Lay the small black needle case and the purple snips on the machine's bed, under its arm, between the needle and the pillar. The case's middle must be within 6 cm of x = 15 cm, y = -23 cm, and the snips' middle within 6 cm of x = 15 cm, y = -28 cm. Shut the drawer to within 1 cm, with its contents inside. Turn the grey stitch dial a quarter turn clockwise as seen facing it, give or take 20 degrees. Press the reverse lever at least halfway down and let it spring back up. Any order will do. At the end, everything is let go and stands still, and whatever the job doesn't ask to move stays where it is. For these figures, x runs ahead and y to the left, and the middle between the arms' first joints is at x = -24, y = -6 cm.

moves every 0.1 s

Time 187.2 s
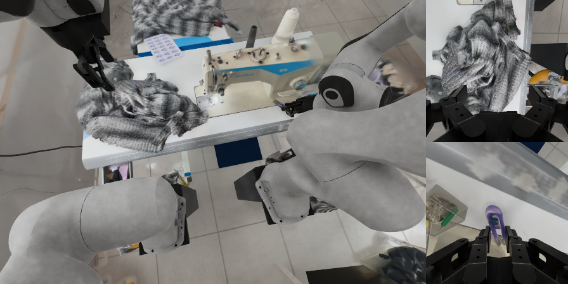C571 R582665348463583543423499436020e583507293 L434591327500600503520503402085e459508209

R500499499499500500480
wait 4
R499493496
R498486493
R489486481499501498490
R480486469499501497490
R479486470
R470486475500501498490
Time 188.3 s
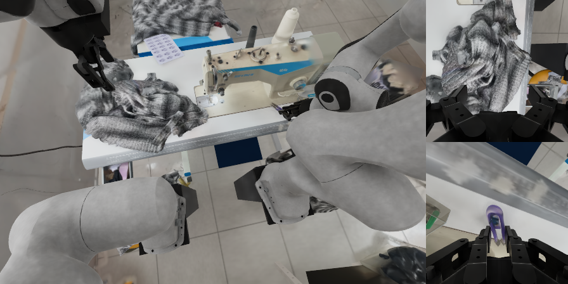C571 R577665342465584542422499437019e578506291 L434591327500600503520503402085e459508209

R463485484501503498490
R469487490502502498490
R465488497503502499490
R465489504503504499490
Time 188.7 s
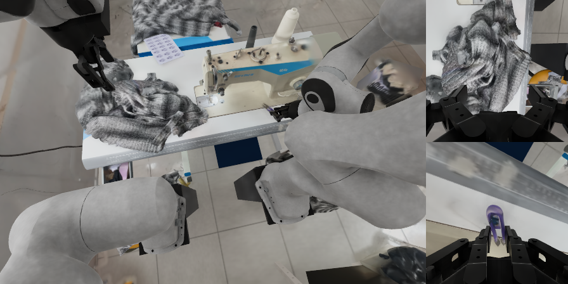C571 R566663342466584543420499440019e571504290 L434591327500600503520503402085e459508209

R473490504503503500490
R471492509503503500490
R471492514503505500490
R477493514503504500490
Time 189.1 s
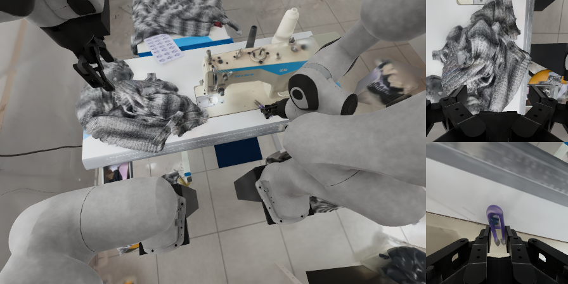C571 R556662345467582547417499445019e568504290 L434591327500600503520503402085e459508209

R477495517503503500490
R479497518502503500490
R479499518502503500490
R481501514500502501490
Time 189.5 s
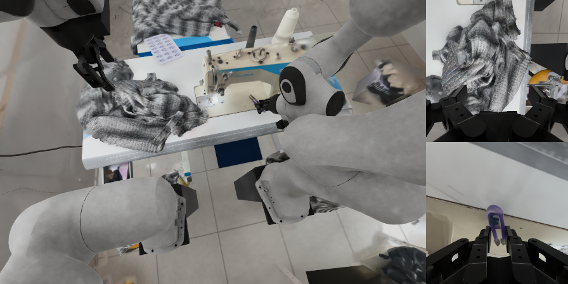C571 R550661350470580551415501448019e566504291 L434591327500600503520503402085e459508209

R483503512500502502490
R486503511
R488503510
R490503508500501501490
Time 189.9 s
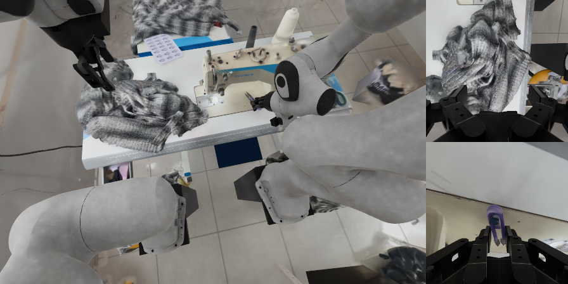C571 R546661353469580552414500450019e568505294 L434591327500600503520503402085e459508209

R491502508
R491502507
R492502508500501501490
R494501507
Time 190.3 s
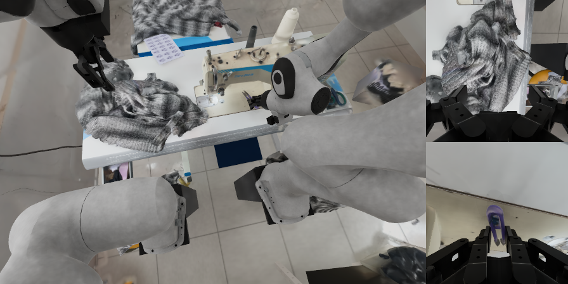C571 R543661355469579553413499451019e569506296 L434591327500600503520503402085e459508209

R497501505
R499501503
R501501502
R501501502
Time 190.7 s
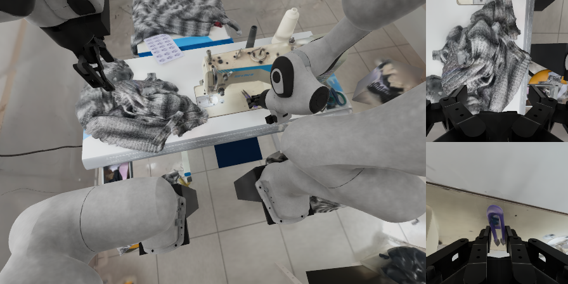C571 R543661356469579553413499451019e569506297 L434591327500600503520503402085e459508209

R501501501
hold
hold
hold
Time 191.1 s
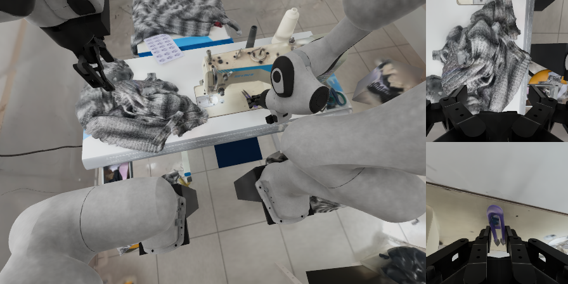C571 R543662356469579553413499451019e570507297 L434591327500600503520503402085e459508209

hold
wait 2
R500502501
R500505502
R500507502
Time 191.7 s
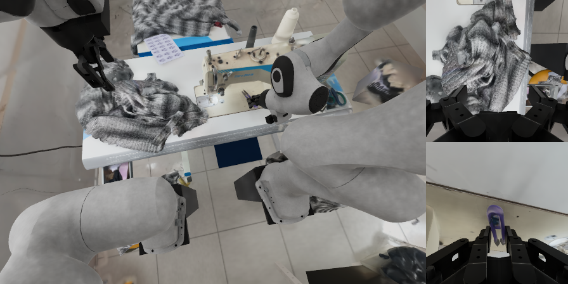C571 R543662356470579553413499451019e570507298 L434591327500600503520503402085e459508209

R499508502
R498507501
R498504501
R498502501501500501515
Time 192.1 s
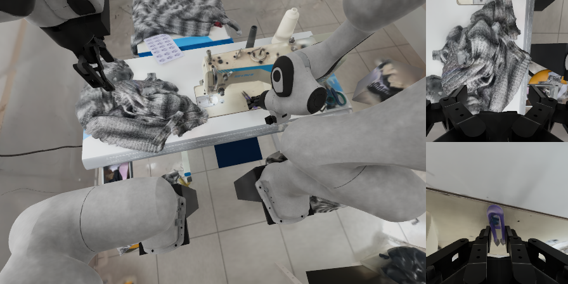C571 R543664356470580552413499451019e572508301 L434591327500600503520503402085e459508209

R499500502501500500515
R499499502501500500515
R499499502501500500507
R499499501
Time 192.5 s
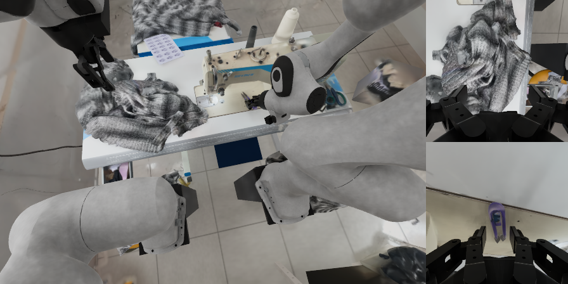C571 R543664356470580552413499451034e573509301 L434591327500600503520503402085e459508209

hold
hold
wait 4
R503493493
R506486487
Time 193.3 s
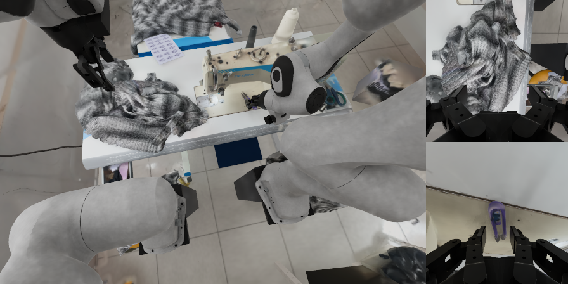C571 R543664357470579553413499451034e572508300 L434591327500600503520503402085e459508209

R515482477499505500500
R525478470497510499500
R539477467495516497500
R549478468494520495500
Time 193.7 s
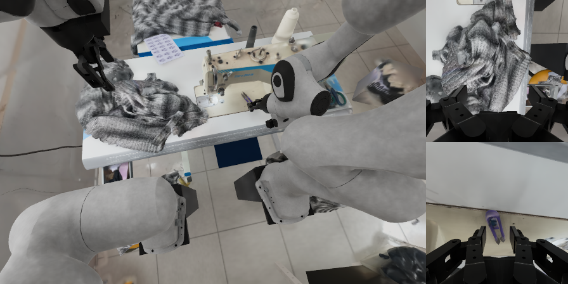C571 R546662350474582551408495461034e567505293 L434591327500600503520503402085e459508209

R556479472493523495500
R558480476493524496500
R545484483496518497500
R546485487496518497500
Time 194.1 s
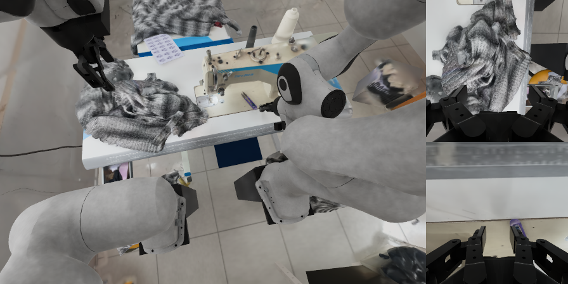C571 R559658344487586550402495482034e559502283 L434591327500600503520503402085e459508209

R549486488494519498500
R544488490495516498500
R548487493495517499500
R551486495494519499500
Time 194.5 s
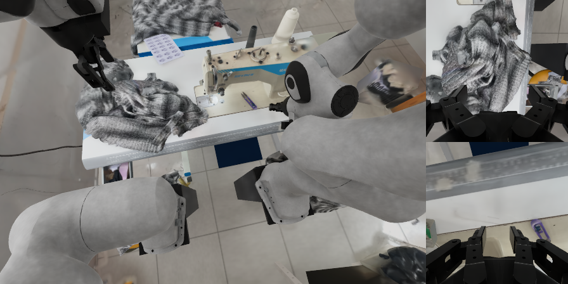C571 R568656342493588547400495496034e558502281 L434591327500600503520503402085e459508209

R547486496495517499500
R549485500495518498500
R551485502495519498500
R547486503495517498500
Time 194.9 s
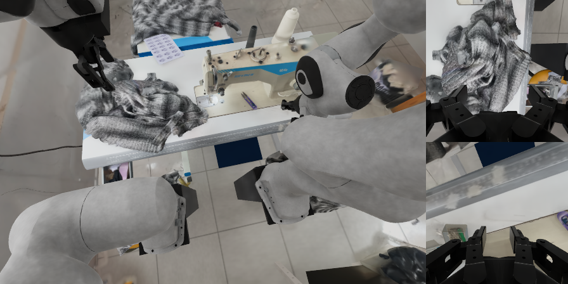C571 R580655340501591542401494514034e560502280 L434591327500600503520503402085e459508209

R550488505495518499500
R552491505494520500500
R546495504494518500500
R547500505494519501500
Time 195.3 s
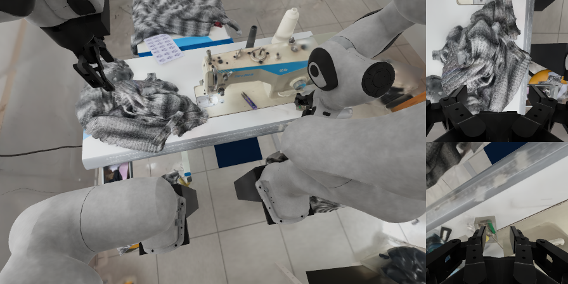C571 R594651341510592537406496533034e564502281 L434591327500600503520503402085e459508209

R549505506493520501500
R545507505494518502500
R546512506494520502500
R543514506494520501500
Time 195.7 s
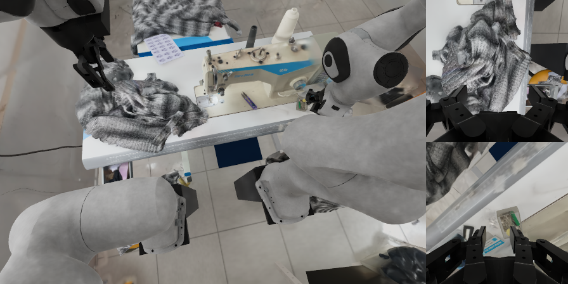C571 R607652342514594532413496550034e571504287 L434591327500600503520503402085e459508209

R539515506494519500500
R526511506495513499500
R520511506496510499500
R516510506496509499500
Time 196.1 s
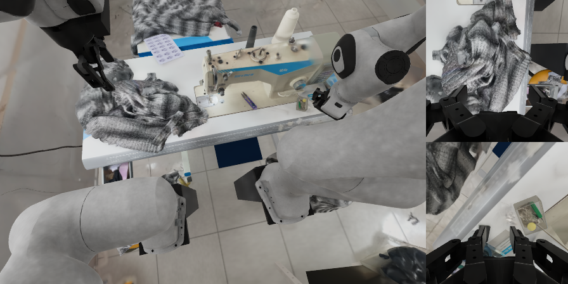C571 R614656343518595527421497561034e576507295 L434591327500600503520503402085e459508209

R516509504497509499500
R516508503497509499500
R515507503498508499500
R513506503498507499500
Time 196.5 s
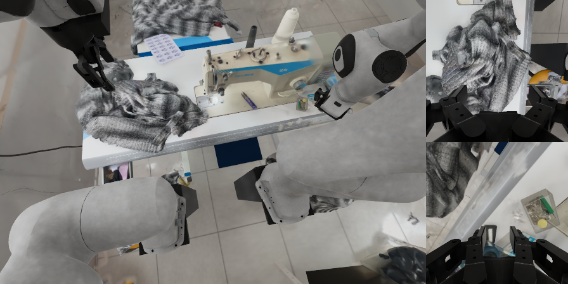C571 R618658343520595524426499567034e576509300 L434591327500600503520503402085e459508209

R511505504498507499500
R511505504499506500500
R509505504499506500500
R507504503499505500500e498505511
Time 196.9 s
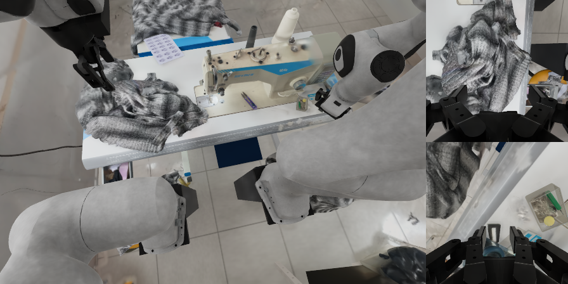C571 R620660344521595523428499569034e576510303 L434591327500600503520503402085e459508209

R506502502499505500500e497504508
R505501503499504500500
R503500504
R504500503
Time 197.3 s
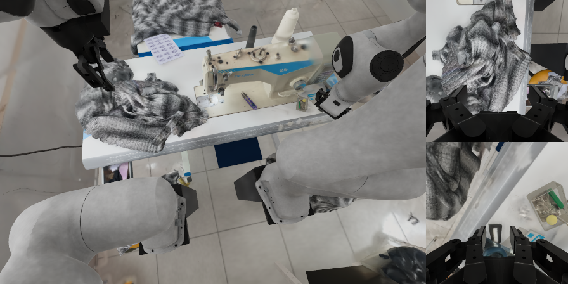C571 R621660344522595522430500571034e576511304 L434591327500600503520503402085e459508209

R504500502
R502500501
hold
hold
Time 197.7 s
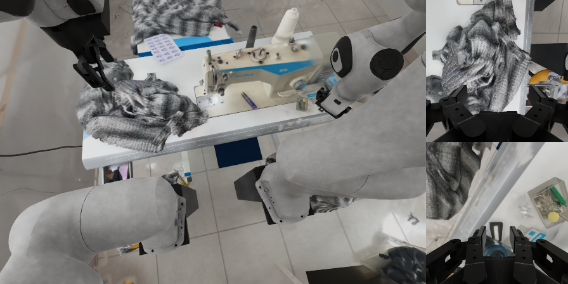C571 R622660345522595521430500572034e576511305 L434591327500600503520503402085e459508209

hold
hold
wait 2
R503504501
R505508502
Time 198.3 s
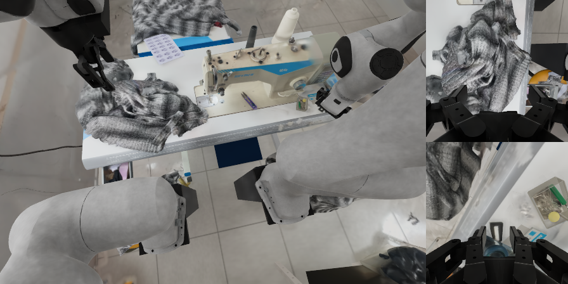C571 R622660344522595521431500572034e576511305 L434591327500600503520503402085e459508209

R506511503
R507512503
R506513503
R505512502
